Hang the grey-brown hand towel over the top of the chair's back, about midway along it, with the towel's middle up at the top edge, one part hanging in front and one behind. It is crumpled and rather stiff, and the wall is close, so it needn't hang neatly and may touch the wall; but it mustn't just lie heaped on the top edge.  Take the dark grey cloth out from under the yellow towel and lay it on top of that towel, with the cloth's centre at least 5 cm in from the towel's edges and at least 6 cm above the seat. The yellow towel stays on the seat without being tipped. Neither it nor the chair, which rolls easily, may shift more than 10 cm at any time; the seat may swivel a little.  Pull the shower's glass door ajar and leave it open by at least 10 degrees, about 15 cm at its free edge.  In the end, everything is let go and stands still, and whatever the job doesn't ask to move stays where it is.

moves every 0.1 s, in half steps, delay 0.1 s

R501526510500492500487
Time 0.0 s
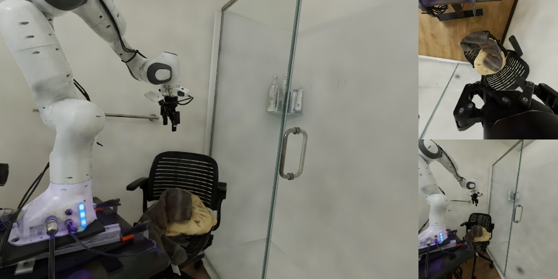C507 R453523514497595530437475574088e390427400

R501552518502484502487
R502578528502476502489
R505594536504472502500
R507594539504474502500
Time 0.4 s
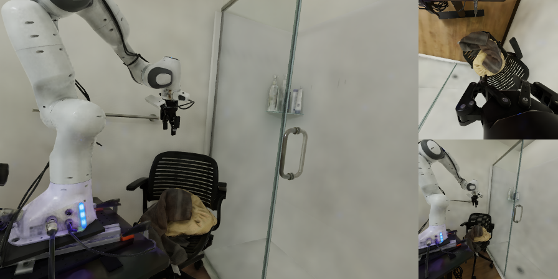C507 R452529516495595530432475569075e393427403

R509596541504472502500
R509594541506472502500
R511592543506470502500
R513592547506470502500
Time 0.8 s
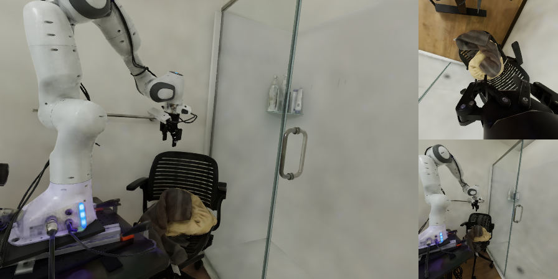C507 R452543519489595529424473560075e401426414

R515592549506470500500
R516594551506470500500
R516596551504470500500
R516596551504470500500
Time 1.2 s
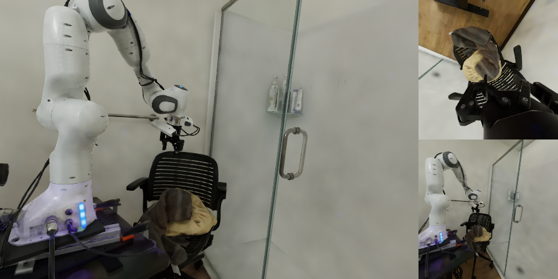C507 R452557524483594529417470548075e408428426

R518596551504470500500
R518598553506470500500
R516598553506470500500
R516598553506470498500
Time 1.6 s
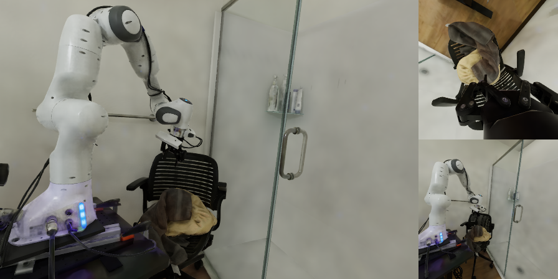C507 R452570529477594527412468535075e415433439

R514600553506470498500
R516600553506470500500
R516600551508472501500
R512600551508474501500
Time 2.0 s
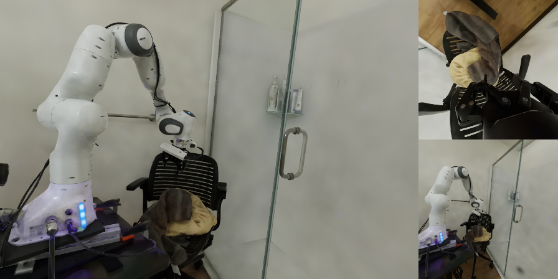C507 R452585534472593524408467521075e422441451

R511600549508478501500
R507600549506478500500
R501600548506482500500
R497600548506484500500
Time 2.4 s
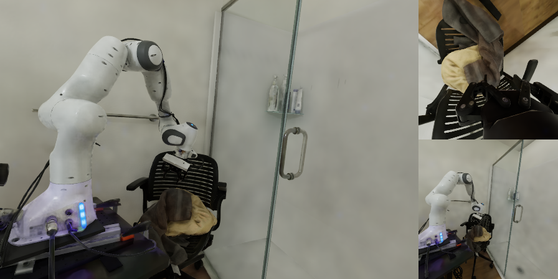C507 R452599538469593521407466510075e428451461

R495600548506486500500
R491600545506490498500
R489600543506494498500
R487594539506496498500
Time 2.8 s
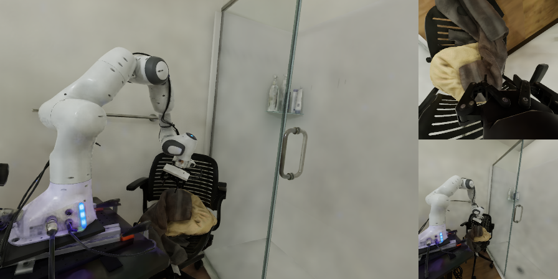C507 R449613542467592519406465504075e433461469

R492570533506498498500
R496560530506498498500
R498548528506500498500
R498542526506500498500
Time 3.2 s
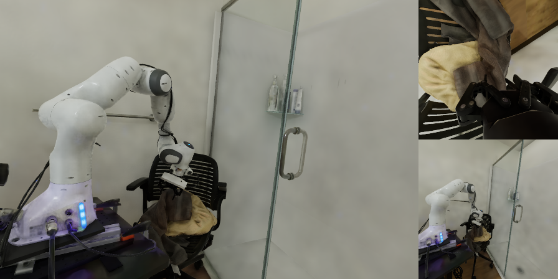C507 R446624545466592519406465503075e435470474

R496536524506500498500
R498532522
R499528518
R501524518
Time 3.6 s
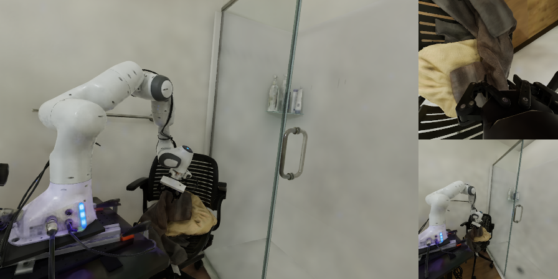C507 R445629547466592519406465502075e436475476

R501522516
R501520516
R501520516
R503514514
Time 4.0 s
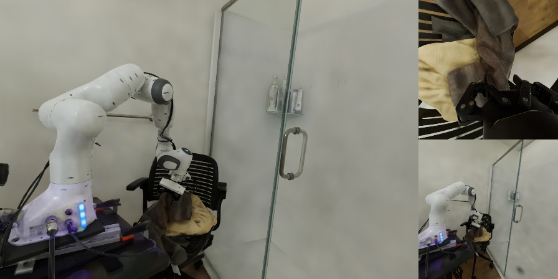C507 R444632548466592520406465502075e436477477

R505510512
R507506511
R507502511
R505502510
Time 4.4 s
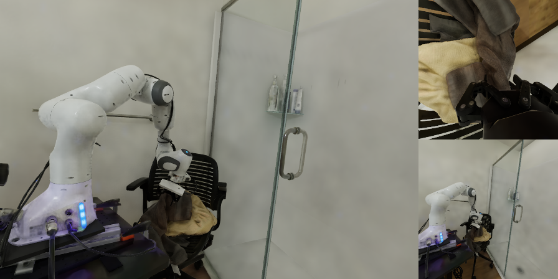C507 R444633548466592520406465502075e436479477

R503502508
R502502504
hold
hold
